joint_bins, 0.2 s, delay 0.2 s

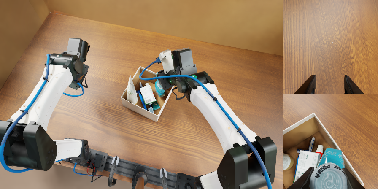R joints 32 95 76 -31 -7 -10, 375 -1 184, 47 43 -77, 68 -73 1, 32. L joints 7 78 63 -57 -24 -73, 281 352 170, 23 43 -87, 97 -13 20, 34. Camera -19 -14 832, 40 11 -91, 25 -97 0

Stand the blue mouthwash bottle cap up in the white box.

127 129 124 134 127 128 57 128 128 128 128 128 128 92
